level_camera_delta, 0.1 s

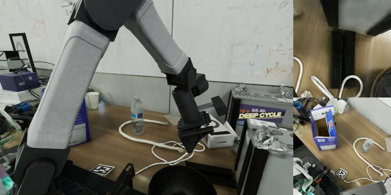R 134 318 401, 39 91 -14, -27 -4 -96, 46. Camera 419, -1 34 94, 100 2 0

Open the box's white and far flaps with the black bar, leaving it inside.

R542537497498498486501
